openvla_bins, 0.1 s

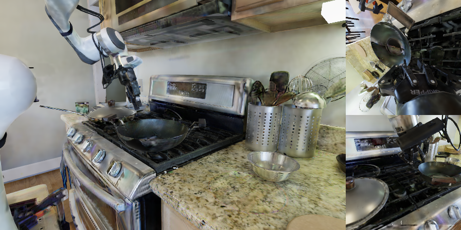R -151 -39 822, 36 93 -10, -38 25 89, 44. Camera 297, 0 -98 -21

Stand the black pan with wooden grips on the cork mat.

132 139 127 128 128 128 124
